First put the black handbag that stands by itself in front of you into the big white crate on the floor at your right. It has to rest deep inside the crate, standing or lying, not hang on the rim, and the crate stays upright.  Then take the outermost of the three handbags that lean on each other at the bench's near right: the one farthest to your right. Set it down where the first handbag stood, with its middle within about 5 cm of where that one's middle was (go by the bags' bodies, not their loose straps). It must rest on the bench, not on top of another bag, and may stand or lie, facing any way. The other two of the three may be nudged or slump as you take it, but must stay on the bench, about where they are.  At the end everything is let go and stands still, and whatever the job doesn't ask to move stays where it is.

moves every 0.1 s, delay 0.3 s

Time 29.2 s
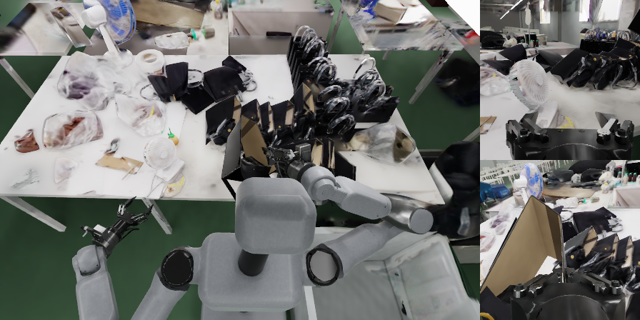C556 R522694398453546576588516544004e638698331 L400755370537528589592499462088e414732223

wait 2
R504499502500501500497e502500497
R517499508500505500497e506501489
R535500516501510500497e511502478
R555500522501515500497e516502465
R572501524500519499497e518503455
R588501522500523499497e518504446
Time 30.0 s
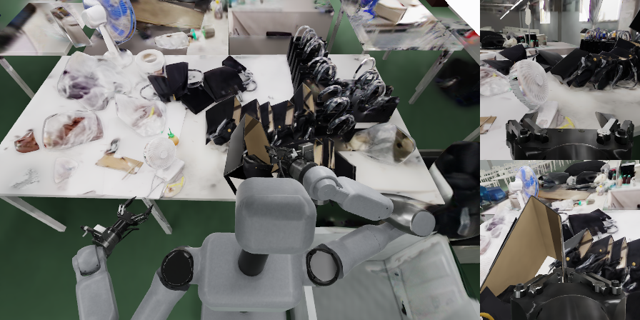C556 R527693400457545578590516540004e640698327 L400755370537528589592499462088e414732223

R604500517500526500497e516506437
R616502507499529500497e512508428
R625505495499531500497e506510423
R630506479499532501497e499514418
R632511463498533502497e490515415
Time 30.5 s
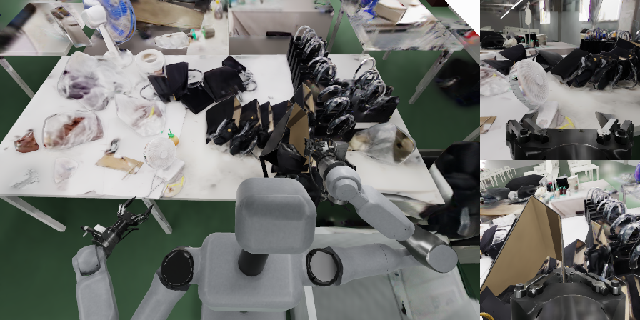C556 R571693408491544589599515503004e646701300 L400755370537528589592499462088e414732223

R628515448498533502497e482516417
R621519433498532503497e474519420
R609523421497531504497e466519425
R596526413497531505497e461518433
R581529409497529505497e458518441
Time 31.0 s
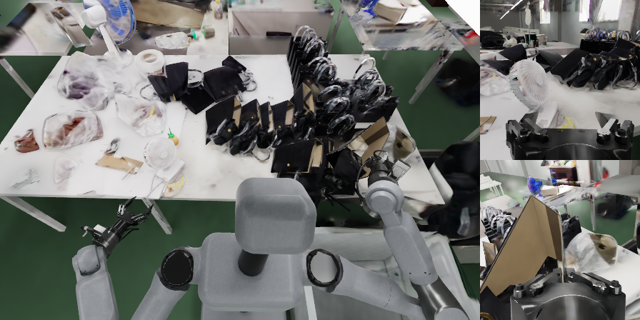C556 R636698388540546579583517447004e641708260 L400755370537528589592499462088e414732223

R565530410497526506497e456518449
R550530415497522506497e457515458
R536527424498519505497e460513466
R524524437498515504497e466511474
R514519455498511503497e476507483
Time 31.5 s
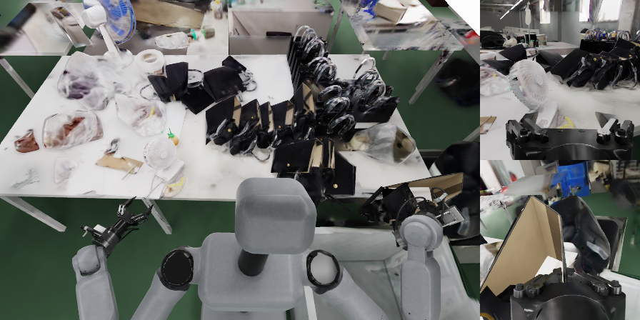C556 R678711342569554548544520413004e620717230 L400755370537528589592499462088e414732223

R507512474499506502497e486503491
R502505491e495501497
hold
R498501503
R498501503
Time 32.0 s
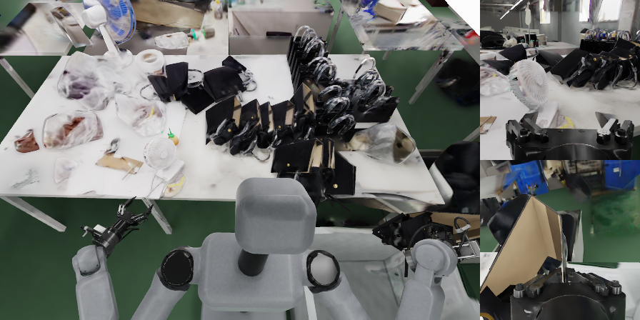C556 R687719316575559531523520405004e606721219 L400755370537528589592499462088e414732223

R498501503
R498501502
R499501502
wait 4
R502502499500501501497e500500500
R508508497502502503497e500503501
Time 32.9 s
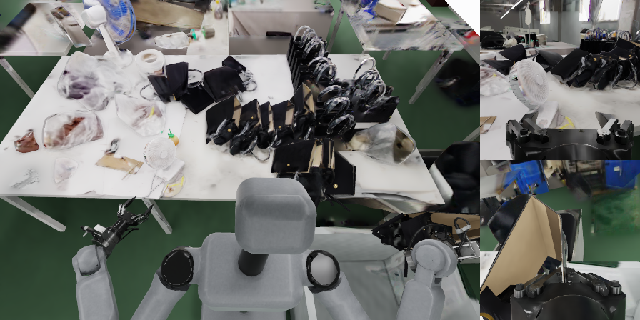C556 R687720317574559531524520405004e606722220 L400755370537528589592499462088e414732223

R518517494505505505497e498508501
R528528489508508508497e497514502
R535540485509510511497e496518503
R540553481510513512497e496522505
R544567478510515513497e495525506
R543582475510516514497e494528508
R540597473509517515497e494531510
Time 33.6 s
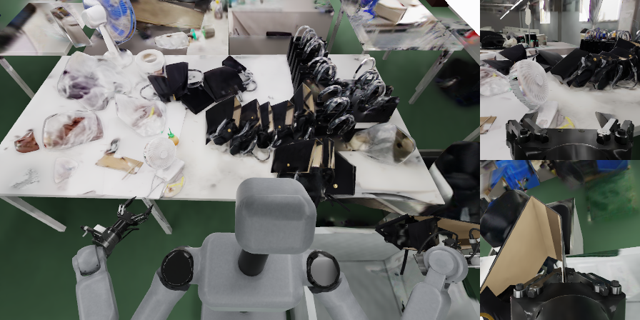C556 R698732313571564530511533406004e605727221 L400755370537528589592499462088e414732223

R534612470507517515497e493533513
R525625470504516514497e493533515
R513636469501515513497e492534517
R500642471498513511497e493534520
R486644473494511510497e493534522
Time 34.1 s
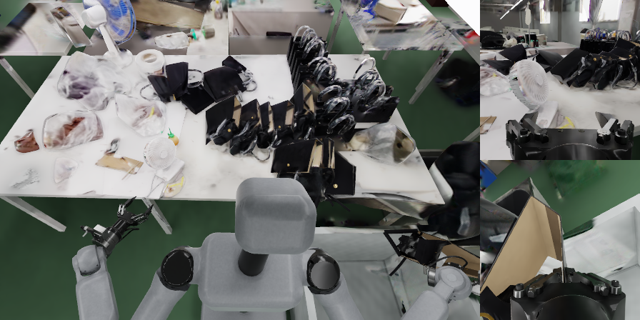C556 R717778300563574522478545414004e603741226 L400755370537528589592499462088e414732223

R473642476492507509497e493533524
R462636480490503507497e492532526
R453626482488499505497e492530527
R448614486488495504497e492528528
R447601491488492503497e492526529
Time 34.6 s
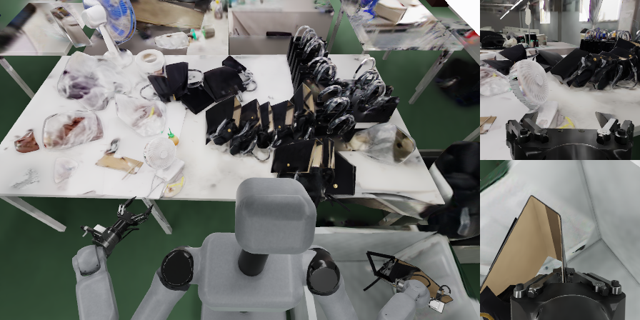C556 R713846288554584506457533416004e600757236 L400755370537528589592499462088e414732223

R449587494488489501497e493523529
R452573499489486500497e493521528
R456560502490484499497e493518526
R462549504491484499497e494515525
R468539506492485499497e495513523
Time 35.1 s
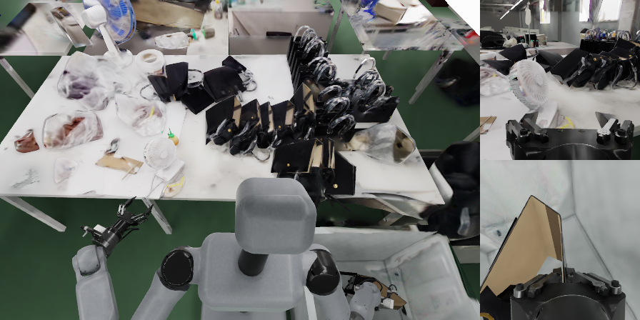C556 R689897285551586496469514406004e597770250 L400755370537528589592499462088e414732223

R474530507494487498497e496510520
R480522507496488498497e496508515
R485515505497491499497e497506511
R492508501498495500497e498503507
R497504500e499502503
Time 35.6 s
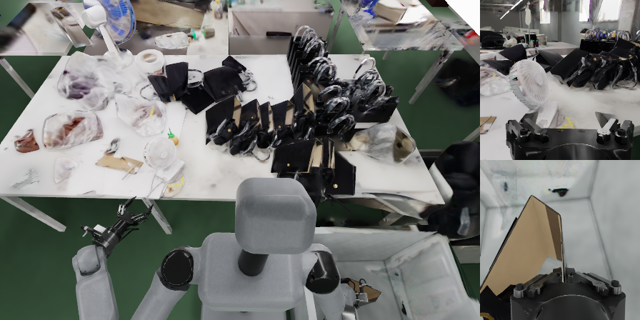C556 R673917290554584499497502400004e595777261 L400755370537528589592499462088e414732223

R499502500
hold
hold
hold
hold
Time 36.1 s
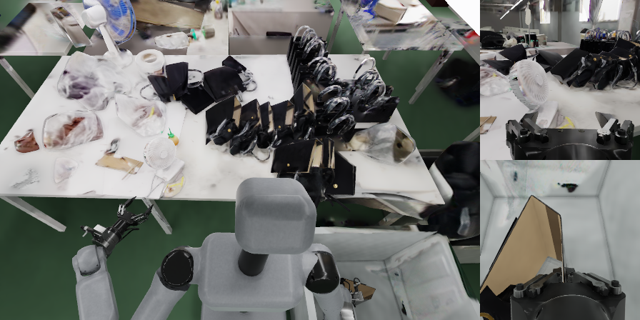C556 R670920290554584501504499400004e594778264 L400755370537528589592499462088e414732223

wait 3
R501502500e499502504
R504506500500501498497e499505514
R508510500500501497497e499508526
R509512500500500497497e498510534
R508511498500500497497e498509536
R504509496e498506532
R501506495499500498497e499504522
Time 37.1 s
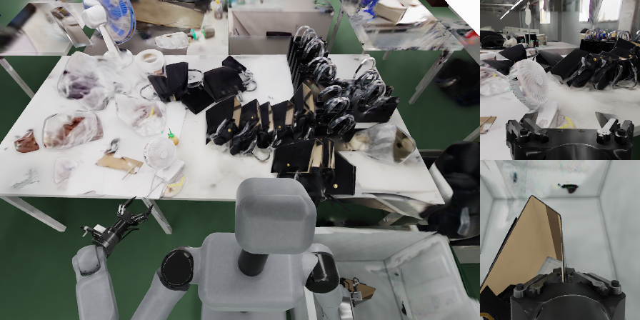C556 R672923292556583502503500400004e594780270 L400755370537528589592499462088e414732223

R501502496e500501510
R501500497
R502499499
R502499499
R502499499
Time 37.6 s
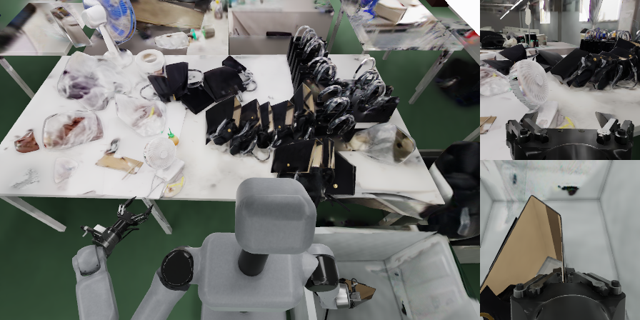C556 R673926291559581502503500400004e593783282 L400755370537528589592499462088e414732223

R502499500
R502499500
hold
hold
hold
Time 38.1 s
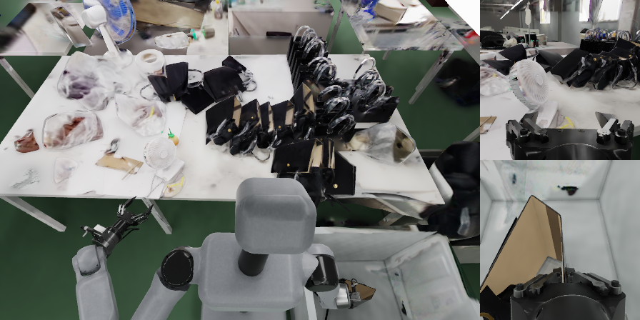C556 R673926291559581501503499400004e593783282 L400755370537528589592499462088e414732223

hold
R500500500500500500540
R500500500500500500540
R499501500500500501540
R497501500500500501540
R498501500500500501540
